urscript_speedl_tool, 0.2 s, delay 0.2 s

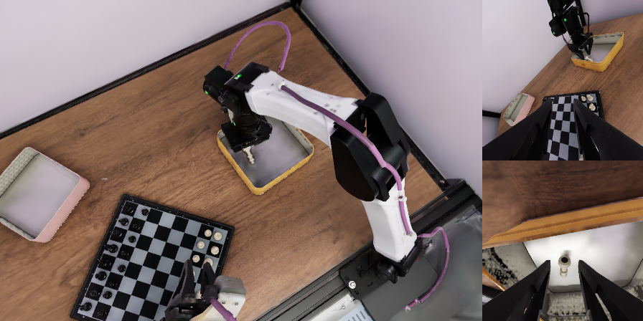R 24 717 304, 3 100 -5, 91 0 42, 39. L -66 557 7, -10 38 92, 85 50 -12, 29. Camera 750, 1 94 34, 100 -2 0

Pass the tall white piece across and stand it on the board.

speedl(in_tool([-0.001, -0.002, -0.001, 0.00, 0.00, 0.00]), a=5) # right
rq_move(136) # right
speedl(in_tool([0.000, 0.000, 0.000, 0.00, 0.00, 0.00]), a=5) # left
rq_move(166) # left
